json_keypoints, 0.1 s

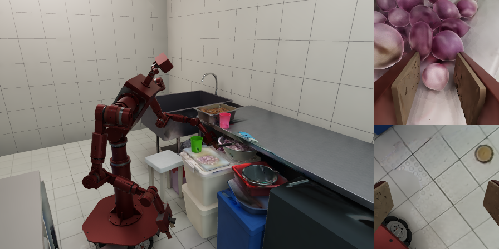R 430 -398 -139, 33 2 -94, 0 -100 -3, 74. L 686 416 19, 65 -30 -70, -43 -90 0, 25. Base. Head 32 58. Camera 644 -1482 908, -11 93 -34, 99 11 0
{"right": {"points": [389.9, -400.9, -25.8, 429.7, -351.0, -137.7, 429.4, -444.9, -140.3]}, "left": {"points": [608.0, 452.3, 102.0, 676.6, 395.5, 18.5, 695.8, 436.1, 18.7]}, "base": [0.0, 0.0, 0.000], "head": [0.558, 1.010]}

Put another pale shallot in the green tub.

{"right": {"points": [390.0, -400.8, -25.8, 429.9, -351.0, -137.7, 429.5, -444.9, -140.2]}, "left": {"points": [608.0, 451.9, 102.0, 677.8, 397.6, 18.5, 694.6, 433.1, 18.7]}, "head": [0.555, 1.011]}
